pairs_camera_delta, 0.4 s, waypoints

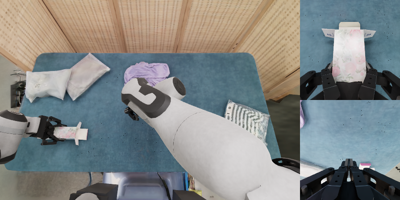R -105 51 776, -62 30 73, 3 93 -36, 1. L -445 170 836, 52 32 79, 0 93 -37, 53. Camera 873, 0 -36 -93

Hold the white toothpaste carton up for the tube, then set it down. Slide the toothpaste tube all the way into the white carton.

R: position x=+0 y=+0 z=+0 rotation rx=+0.0 ry=+0.0 rz=+0.1 grip=-1 | L: position x=-13 y=+5 z=+6 rotation rx=+0.6 ry=-0.9 rz=+0.8 grip=-40
